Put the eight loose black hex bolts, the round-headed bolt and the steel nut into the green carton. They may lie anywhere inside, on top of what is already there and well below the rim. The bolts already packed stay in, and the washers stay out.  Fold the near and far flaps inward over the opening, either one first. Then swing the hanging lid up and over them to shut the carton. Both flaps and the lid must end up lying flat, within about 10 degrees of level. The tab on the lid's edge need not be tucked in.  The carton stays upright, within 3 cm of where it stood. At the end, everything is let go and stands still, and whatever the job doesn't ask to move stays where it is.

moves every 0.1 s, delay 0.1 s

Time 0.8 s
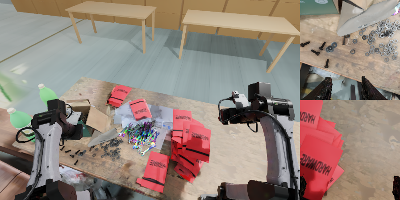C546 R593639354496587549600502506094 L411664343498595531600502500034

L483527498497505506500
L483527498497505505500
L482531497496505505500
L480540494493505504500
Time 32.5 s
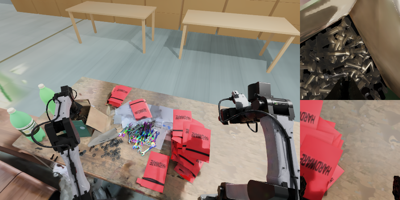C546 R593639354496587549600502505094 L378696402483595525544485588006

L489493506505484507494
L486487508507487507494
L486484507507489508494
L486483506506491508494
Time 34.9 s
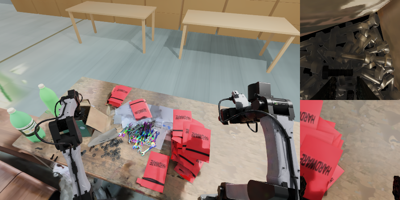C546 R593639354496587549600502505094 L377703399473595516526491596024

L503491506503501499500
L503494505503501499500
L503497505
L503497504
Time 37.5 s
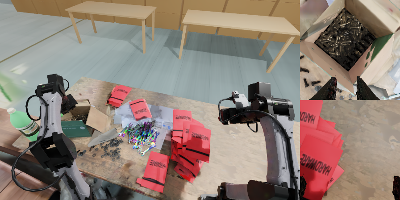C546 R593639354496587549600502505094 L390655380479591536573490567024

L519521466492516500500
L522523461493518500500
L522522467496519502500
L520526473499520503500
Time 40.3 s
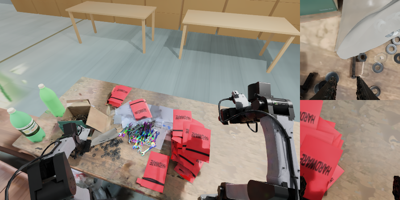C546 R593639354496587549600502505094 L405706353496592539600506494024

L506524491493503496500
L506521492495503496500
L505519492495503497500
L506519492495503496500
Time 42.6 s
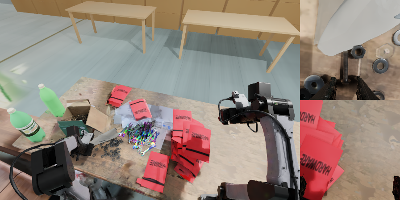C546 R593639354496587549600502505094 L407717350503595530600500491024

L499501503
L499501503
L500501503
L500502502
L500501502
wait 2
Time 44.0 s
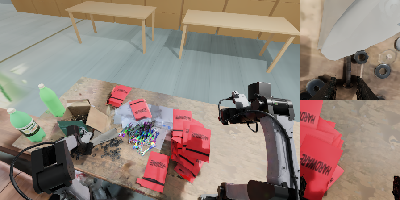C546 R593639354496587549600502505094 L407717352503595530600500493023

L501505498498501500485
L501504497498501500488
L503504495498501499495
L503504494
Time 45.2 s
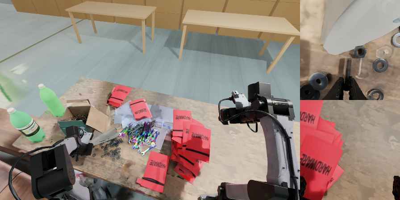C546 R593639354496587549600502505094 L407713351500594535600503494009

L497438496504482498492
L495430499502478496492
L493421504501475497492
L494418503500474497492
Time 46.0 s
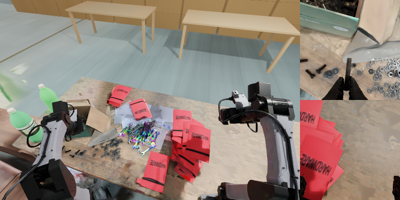C546 R593639354496587549600502505094 L402671361492591541595494531009

L480467516494478497492
L479473518496480498492
L481479516497482500492
L479484519499483501492
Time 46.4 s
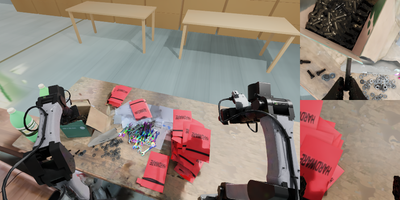C546 R593639354496587549600502505094 L396663371491593535586490550009

L477488522500483501492
L475490526502484502492
L481491516501488502492
L481495516502487503492
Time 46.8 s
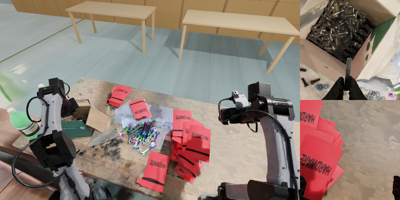C546 R593639354496587549600502505094 L391663382488594533578488561009

L480498518503486503492
L475500527504485503492
L478500521504487503492
L478504521504487504492
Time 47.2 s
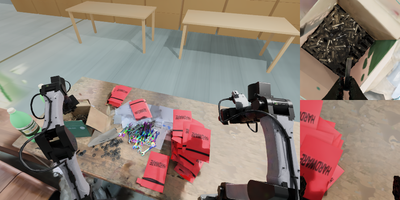C546 R593639354496587549600502505094 L386666390487593533571486569009

L479506520504486504492
L475507528507484505492
L477504524507487505492
L478509521506486504492
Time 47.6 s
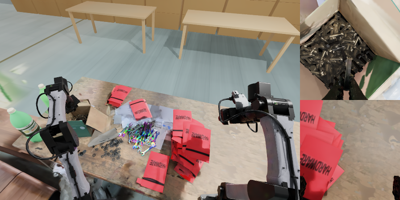C546 R593639354496587549600502505094 L383674397485594531562485577009

L479511521506484504492
L478515525507483505492
L480511520506485505492
L483515514504485504492
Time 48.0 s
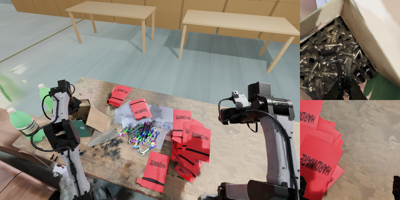C546 R593639354496587549600502505094 L379684402483594529551483584009

L486514509503485504492
L488515507502486504492
L490518504500487504492
L491513502500491504492
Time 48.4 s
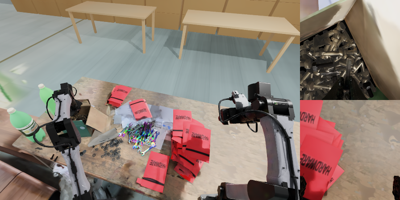C546 R593639354496587549600502505094 L377691404481594527539482590009

L494510498499492504492
L495505495498493504492
L495503494498494504492
L495501494498494504492
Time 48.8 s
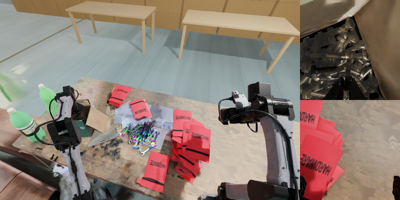C546 R593639354496587549600502505094 L377697403481595523533484593009

L496503493498495504492
L496501494498495504492
L496501494498496504492
L495498495498496505492
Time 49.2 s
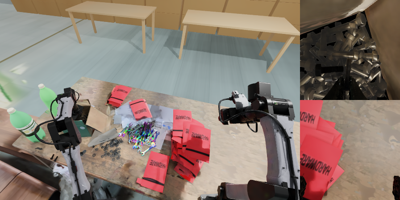C546 R593639354496587549600502505094 L378700401482596520529486595009

L495498495498497505492
L495496496499497505492
L496496496499498505492
L495494497499499505492
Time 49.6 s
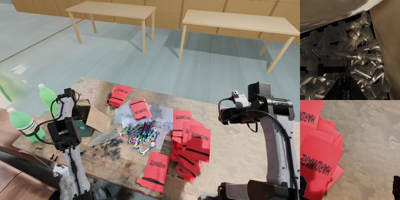C546 R593639354496587549600502505094 L378702400482597518526487596009

L495492499500499506492
L494490500500499506492
L495491500500499505492
L497491500501500504492
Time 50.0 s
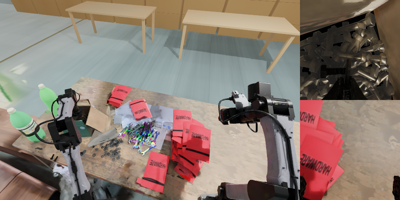C546 R593639354496587549600502505094 L377702400480597517526489596009

L497491500
L498492501
L499491501
L500491501
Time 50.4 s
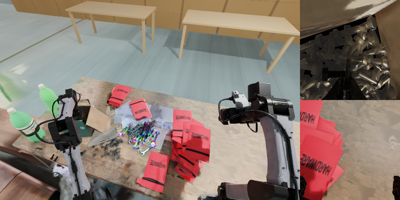C546 R593639354496587549600502505094 L377702400477596516526490596009

L500491501
L500491501
L500492500
L501494500
L501497500
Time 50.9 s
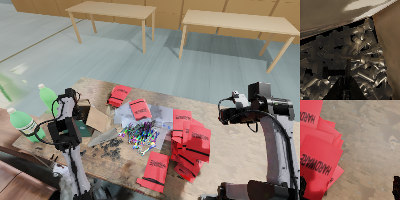C546 R593639354496587549600502505094 L376700400477596518526489596009

hold
L501503500
L500503500
L500503500
L500502500
L501502500
L500502500
L501502500
L501502500
L500502500500500499519
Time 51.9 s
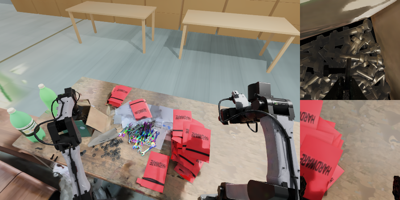C546 R593639354496587549600502505094 L376700400477596518526488596009

L500502500500500499519
L501502500500500499515
hold
hold
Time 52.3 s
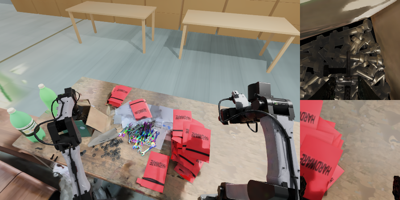C546 R593639354496587549600502505094 L376700400477596518526488596026

hold
hold
hold
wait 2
L500484504502504502500
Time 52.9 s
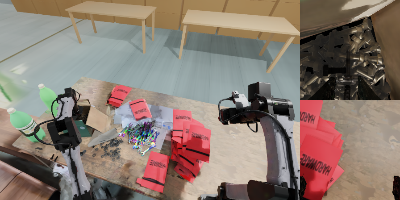C546 R593639354496587549600502505094 L377700400477596518526488596026

L500468507504508504500
L503445504507513507500
L506423499509517509500
L513411487509519510500
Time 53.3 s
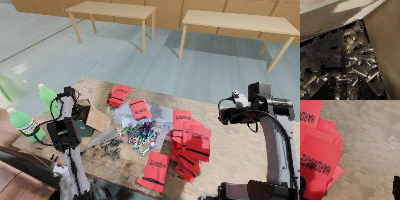C546 R593639354496587549600502505094 L376695401476595522532486594026

L513431487506515508500
L518442479503515507500
L524457471500516507500
L532461460498517507500
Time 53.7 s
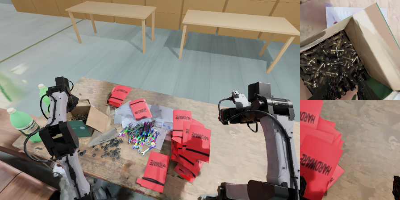C546 R593639354496587549600502505094 L379671398472589536547480586026

L534461460501516507500
L532460466504515508500
L529469470505514508500
L518482484504510506500
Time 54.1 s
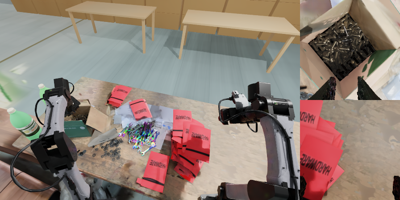C546 R593639354496587549600502505094 L390660382472588540561484578026

L519491485504509505500
L521495484505510505500
L528497476506511506500
L522489484507509506500
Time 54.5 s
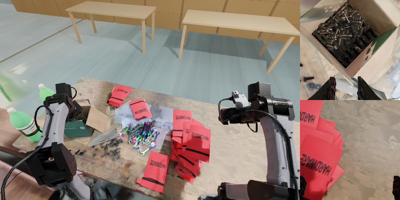C546 R593639354496587549600502505094 L396661374474587541567486573026

L520493489509509506500
L519504491509510506500
L520516487507510506500
L517520492507511507500
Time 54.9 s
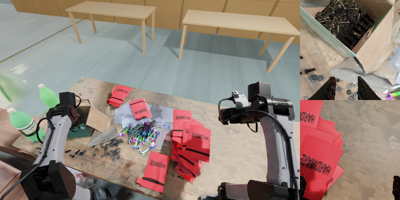C546 R593639354496587549600502505094 L404664366475585547573486566026

L512520500509510507500
L510525504509510508500
L506515508509508506500
L503514511509508507500
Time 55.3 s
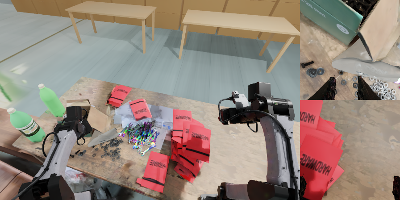C546 R593639354496587549600502505094 L409676360476584549580488559026

L500515513511509508500
L501525511510510509500
L501518511509509508500
L500515513509509508500
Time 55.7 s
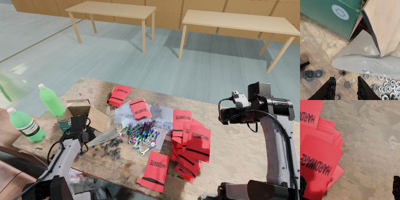C546 R593639354496587549600502505094 L410688358476582552584491553026

L499515515510510508500
L499525511509511509500
L499518510508509508500
L498515511508509507500
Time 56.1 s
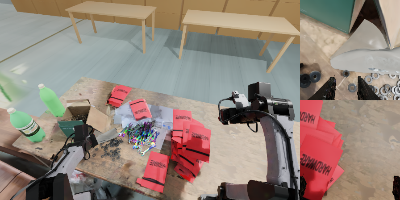C546 R593639354496587549600502505094 L411698356476579556589494545026

L496512513507508507500
L496517509505507507500
L496515508504506506500
L496510509503504504500
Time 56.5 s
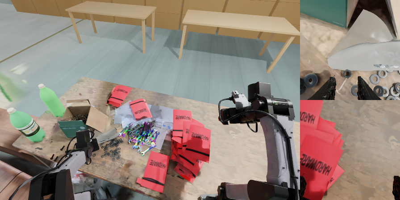C546 R593639354496587549600502505094 L411705356477577560592498539026

L496506511502502502500
L496506510
L496508508500501500500
L497507507499501500500
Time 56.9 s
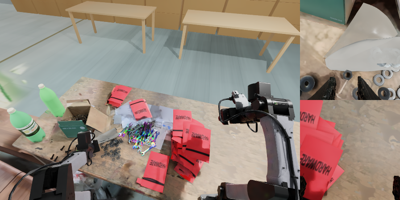C546 R593639354496587549600502505094 L411708357477576560593499537026

L497508506
L497508507499501500500
L497505508
L497502507
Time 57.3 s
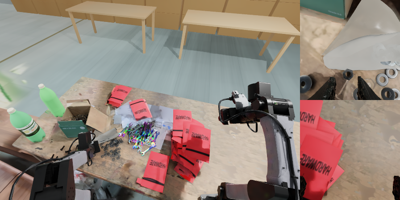C546 R593639354496587549600502505094 L411712356478579558593500536026

L497498508
L497497508
L497498508
L497498508
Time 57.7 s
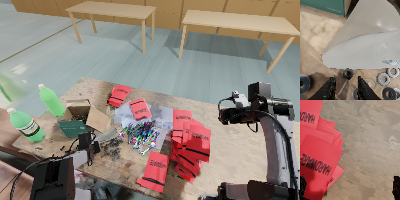C546 R593639354496587549600502505094 L411712356478579557593500536026

L497498507
L497497506
L498496506
L499496505
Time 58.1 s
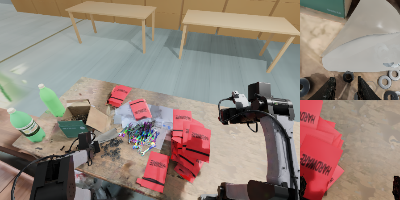C546 R593639354496587549600502505094 L411713357478578558593500536026

L499497504
L500498501
hold
hold
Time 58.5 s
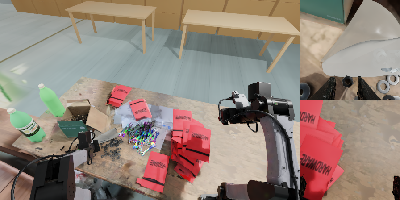C546 R593639354496587549600502505094 L410712358478578559593500536026

hold
L500504500498497499500
L500507501497495499500
L500510501497493499500
L500511499496492499500
L499511498496493499500
L497510498497493500500
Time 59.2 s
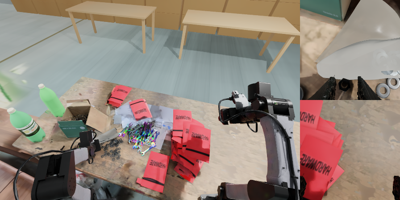C546 R593639354496587549600502505094 L411714360478580556593499537026

L497508497497494501500
L497505496498495501500
L497502497499496501500
L497501497499496501500
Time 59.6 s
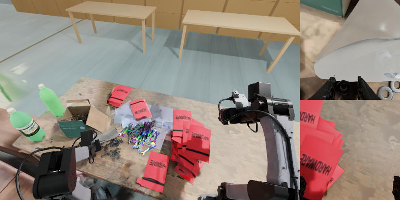C546 R593639354496587549600502505094 L411716360478581554592499539026

L497501497499496501500
L497501497499496501500
L498502497499496501500
L499502498
L500502498
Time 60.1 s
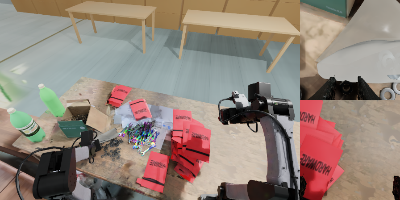C546 R593639354496587549600502505094 L410716359476581554591500542026

L500502498
hold
hold
hold
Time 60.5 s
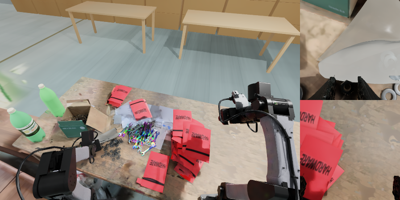C546 R593639354496587549600502505094 L410716359474581553590500543026

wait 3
L501502499
L501504499498501500500
L501504499498501500483
L501504499499501500483
L501504497499501499491
L502504497
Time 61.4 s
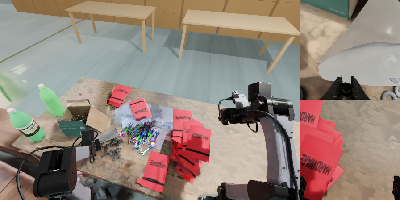C546 R593639354496587549600502505094 L410716360474581553590501543012

L502504497
L502504497
L502496497501501500488
L502489498504501500488
L502476498509501501489
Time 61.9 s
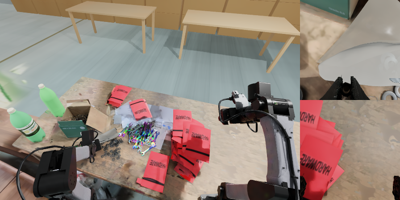C546 R593639354496587549600502505094 L410716360474581553590501543011

L502463498513501503489
L504451504514500500489
L506448509511498498490
L510442511507496494490
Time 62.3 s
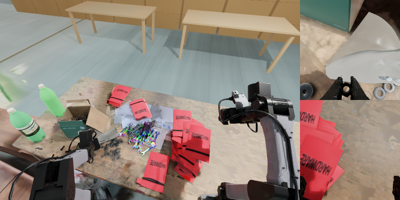C546 R593639354496587549600502505094 L410706360472574561590498544011

L512431515506494491490
L510422513505492489490
L508422507502490488490
L503431503496488487490
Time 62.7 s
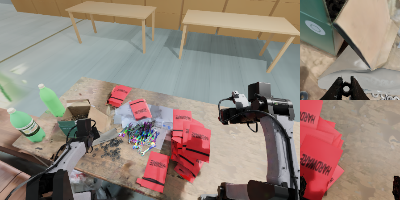C546 R593639354496587549600502505094 L413686367475572565588489547011

L500439502492488486490
L492456506488487486490
L486473509485486486490
L479491511484486487490
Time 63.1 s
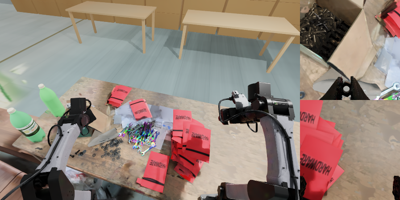C546 R593639354496587549600502505094 L411663375475575561581481556011

L474497512486485488490
L478501509489488490490
L479505512492489491490
L478508515494489492490
